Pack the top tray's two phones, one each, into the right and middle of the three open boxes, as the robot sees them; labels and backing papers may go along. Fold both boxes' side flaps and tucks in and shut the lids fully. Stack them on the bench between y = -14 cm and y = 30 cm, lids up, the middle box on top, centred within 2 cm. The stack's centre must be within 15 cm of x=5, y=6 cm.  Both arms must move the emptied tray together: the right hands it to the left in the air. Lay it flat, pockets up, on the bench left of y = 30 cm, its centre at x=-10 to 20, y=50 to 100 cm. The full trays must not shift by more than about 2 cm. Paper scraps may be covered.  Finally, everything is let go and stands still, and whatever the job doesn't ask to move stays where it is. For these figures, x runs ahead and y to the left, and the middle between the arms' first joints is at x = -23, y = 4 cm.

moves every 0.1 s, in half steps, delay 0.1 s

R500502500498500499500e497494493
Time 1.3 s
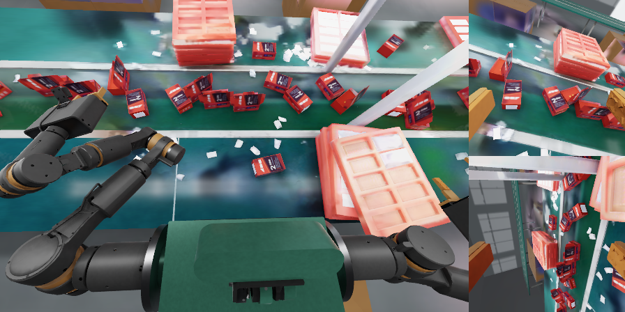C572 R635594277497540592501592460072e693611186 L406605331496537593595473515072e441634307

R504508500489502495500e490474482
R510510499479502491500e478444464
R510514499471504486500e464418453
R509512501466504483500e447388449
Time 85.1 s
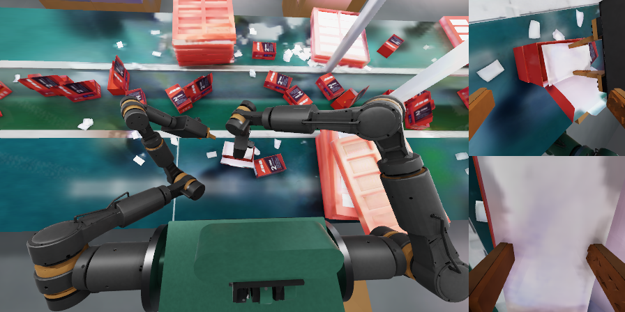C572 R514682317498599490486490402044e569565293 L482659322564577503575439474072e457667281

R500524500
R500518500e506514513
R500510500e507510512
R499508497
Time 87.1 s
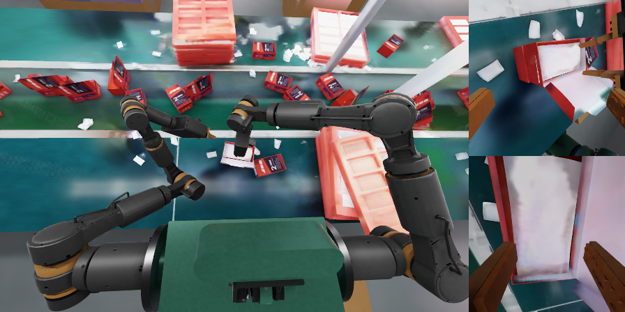C572 R515675317498599490484489402041e572562292 L482659322564577503575439474072e457667281

R500476500500500500493
R500482500
R500494500
hold
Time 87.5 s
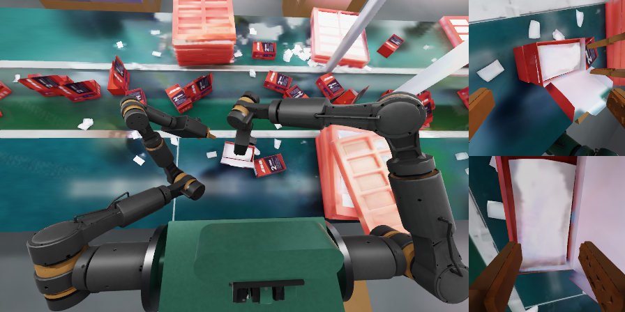C572 R515672317498599490484490402035e573560292 L482659322564577503575439474072e457667281

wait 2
R497496493e506496499
R496486476499502509500e524480499
R494472451498504518500e548462496
R493458434496502521500e562454493
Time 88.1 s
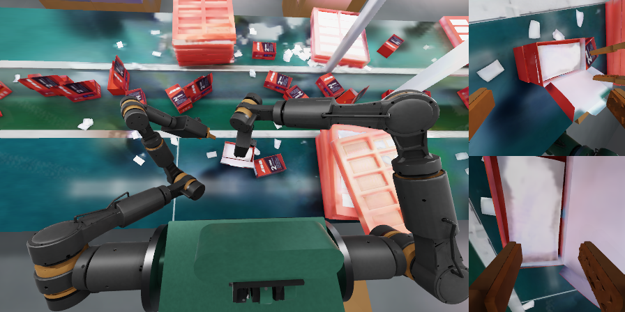C572 R514669313493599489484488402035e577557291 L482659322564577503575439474072e457667281

R489452426495500523500e564456489
R492454435497502519500e556462487
R497470457497502512500e537476491
R501488484e514490497
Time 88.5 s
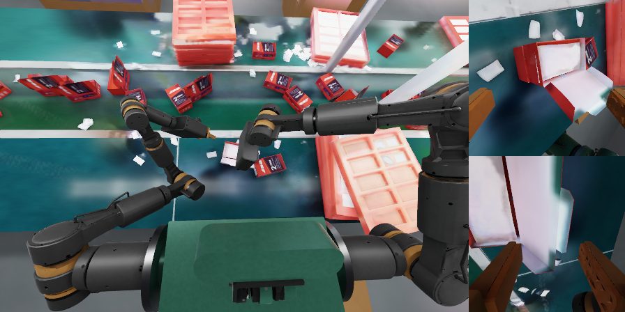C572 R512660299478597486485483403035e588549289 L482659322564577503575439474072e457667281

hold
hold
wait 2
R501512498
R500524496
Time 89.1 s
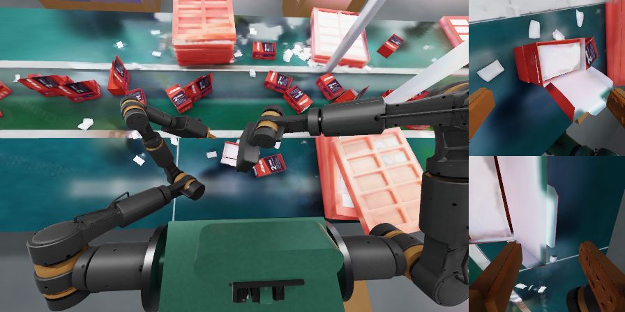C572 R511659298476596486485482403035e589548289 L482659322564577503575439474072e457667281

R502526497
R502526497
R502526497
R502526497
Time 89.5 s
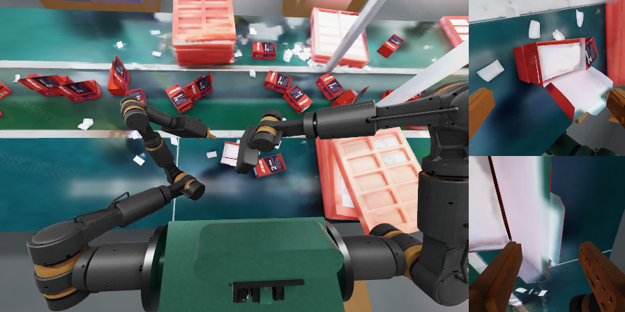C572 R512665297476596486485482403035e588550290 L482659322564577503575439474072e457667281

R501514498500502500465
R501504498500502500465
R500500500500500500475
R500500500501500498487
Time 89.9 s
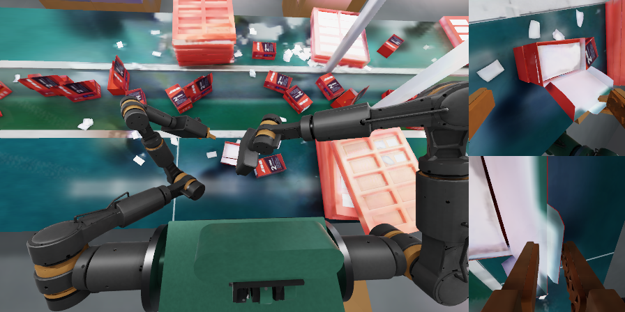C572 R512668297476596486485482403008e587551290 L482659322564577503575439474072e457667281

hold
hold
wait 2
R500500500492500502500
R499500502481500504500
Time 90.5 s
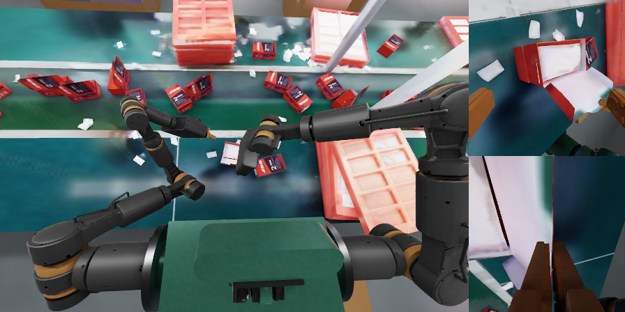C572 R512668297476596485485481403001e587552291 L482659322564577503575439474072e457667281

R498500503473500504500
R500502504470502506500
R498502503467502507500
R498502503468500505500
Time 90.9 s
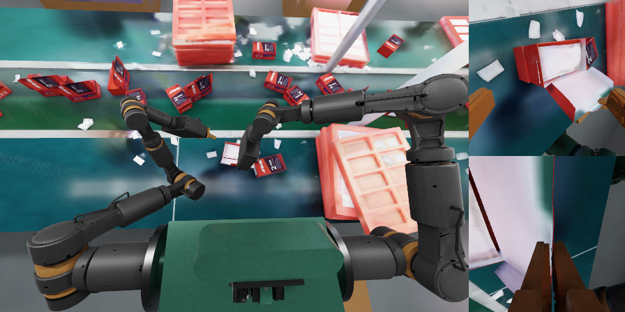C572 R512668297474590466486461409001e594563302 L482659322564577503575439474072e457667281

R500502504468502505500
R500502504468502505500
R498504503468502505500
R498504503465502506500
